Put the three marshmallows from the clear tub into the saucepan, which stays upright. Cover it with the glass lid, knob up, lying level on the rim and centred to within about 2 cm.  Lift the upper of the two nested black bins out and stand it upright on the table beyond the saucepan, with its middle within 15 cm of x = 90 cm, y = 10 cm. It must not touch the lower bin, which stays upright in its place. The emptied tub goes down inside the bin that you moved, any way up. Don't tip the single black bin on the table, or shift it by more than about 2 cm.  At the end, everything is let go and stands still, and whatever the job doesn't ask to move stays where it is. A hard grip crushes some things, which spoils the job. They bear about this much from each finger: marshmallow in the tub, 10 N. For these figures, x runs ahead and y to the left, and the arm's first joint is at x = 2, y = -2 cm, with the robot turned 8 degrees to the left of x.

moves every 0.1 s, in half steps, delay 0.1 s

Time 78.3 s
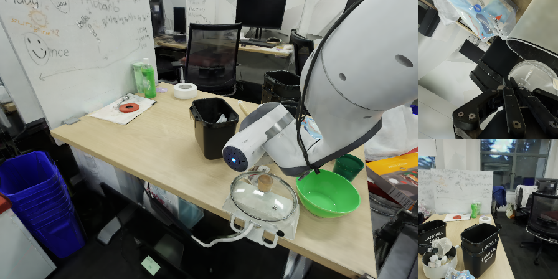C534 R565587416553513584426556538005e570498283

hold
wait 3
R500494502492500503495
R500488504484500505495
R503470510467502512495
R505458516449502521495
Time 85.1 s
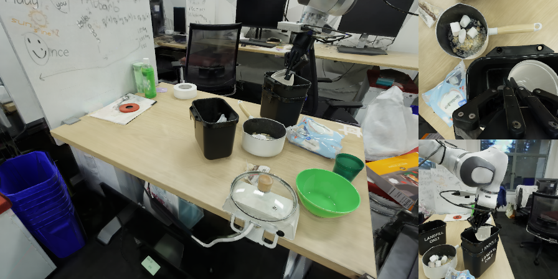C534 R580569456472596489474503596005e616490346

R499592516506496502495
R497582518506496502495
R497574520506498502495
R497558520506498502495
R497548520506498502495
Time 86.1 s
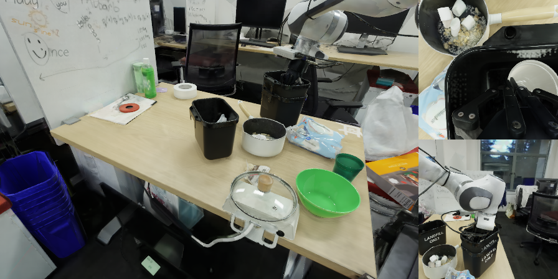C534 R580588455473596488473504596005e614495348

R497512522506498502495
R497512520506498502515
R497510518506498502515
R499508516504498502514
R499502510
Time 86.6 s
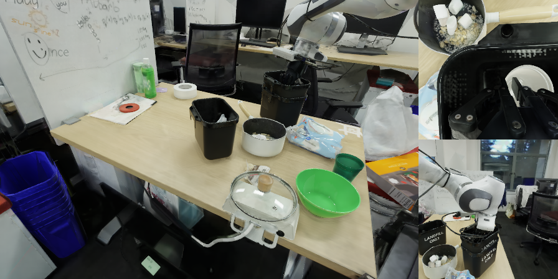C534 R580590457473596491473502596018e614495348

R501500508
R500498506
R498498504
hold
hold
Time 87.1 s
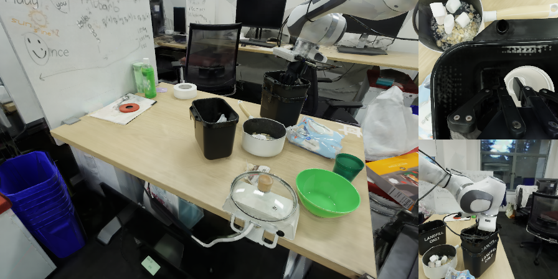C534 R580590458472596492472500596020e614496349

hold
hold
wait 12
R504478500
R506456502
R510408503
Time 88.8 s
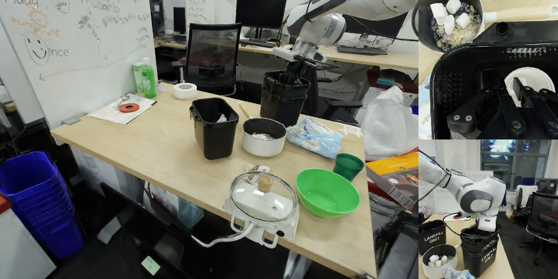C534 R580589458472596491472501596020e614496349

R516366503
R520342503502498498500
R526338500504494496500
R530376502513478489500
R532418506523464484500
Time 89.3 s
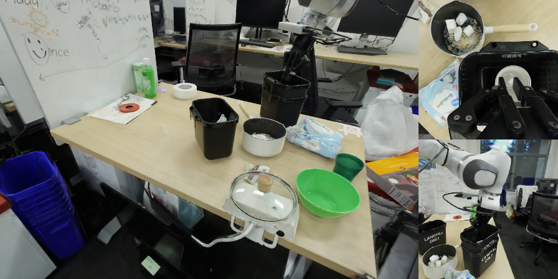C534 R581565459471595492470499595020e617490347

R533464508535446478506
R531494508540434475506
R531508508546428473507
R530510502548424473500
R534506496548422473505
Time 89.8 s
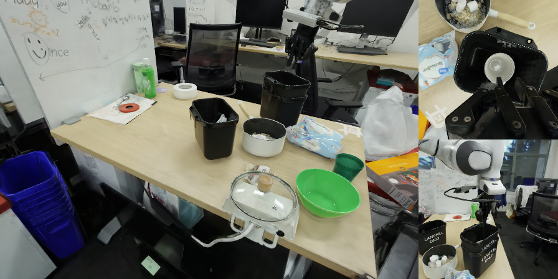C534 R585558465482598506439484578028e617484342

R538502492548420475500
R539500487548420475506
R537500484548420475500
R533500480548420473507
R527500478548418473500
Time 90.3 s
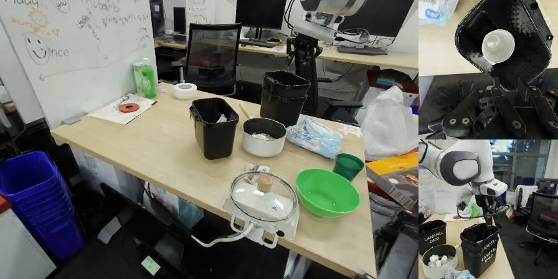C534 R591559470487595529409477535037e616475335

R525498476546420473505
R525496478544422475500
R523494478539434479500
R521490481535442484500
R515490481527456486500
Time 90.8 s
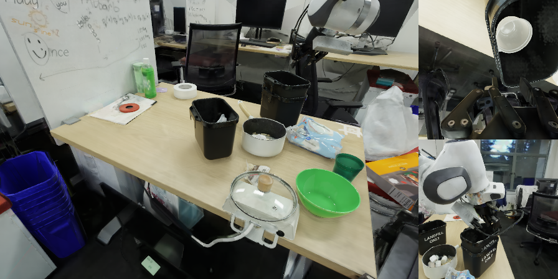C534 R595559472482587547402487487042e621469331

R509490479521468489500
R503490480515480491500
R499490480510486493500
R499492480508490495500
R501492482508492497500
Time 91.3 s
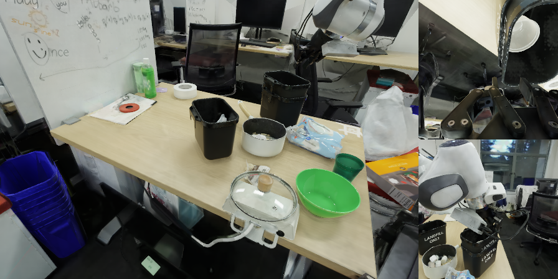C534 R596559472479584551404493472042e625467331

R503492482506494498500
R505496482504496498500
R503496486
R501498492
hold
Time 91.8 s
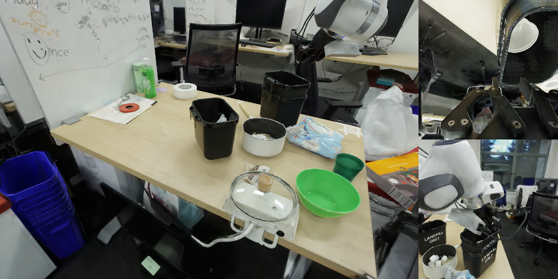C534 R596558469478582552405494469042e626466329

hold
R500502504
R500502506
R500502506
R500502506
R498502504
R498502504
R498502504
R498502504
R498502504
R498502504
R498502504
R498502504
R498500506
R498498506
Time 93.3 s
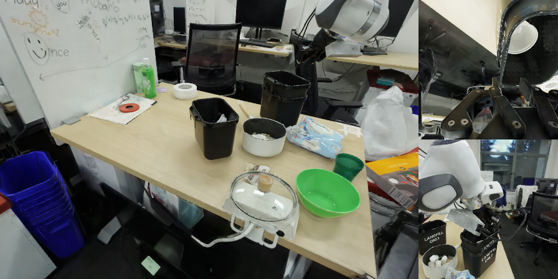C534 R596558469478582552405495469042e626465328

R498498506
hold
hold
hold
hold
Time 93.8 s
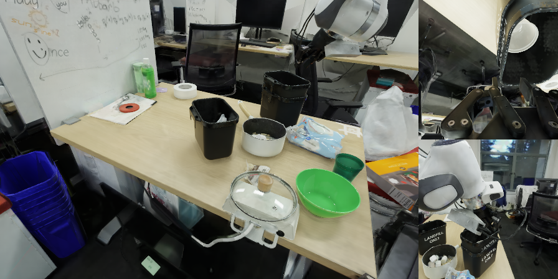C534 R596558470478582552405495469042e626466329

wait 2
R500528500
R498558502
R498572504500502500494
R498576504502500498494
R500564504502498498494
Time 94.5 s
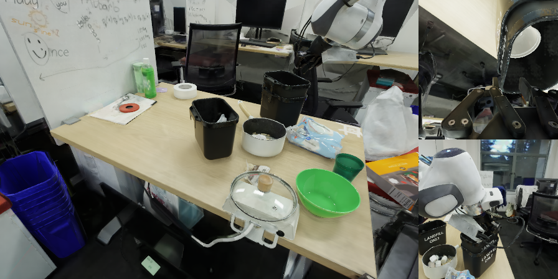C534 R596565470478583552405494470038e625468331

R498550504
R500528504
R500510504
hold
R498494502
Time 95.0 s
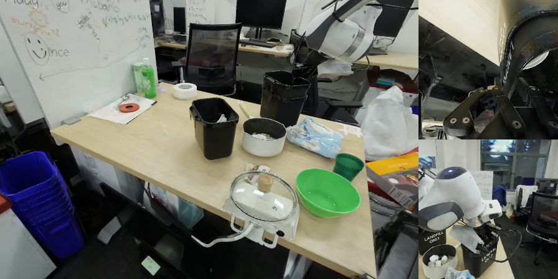C534 R596574470479583552405494471034e625472335

R498496500502498500466
R498498500502498500466
R500500498502498500470
R500500498500500500480
R502500498500500498490
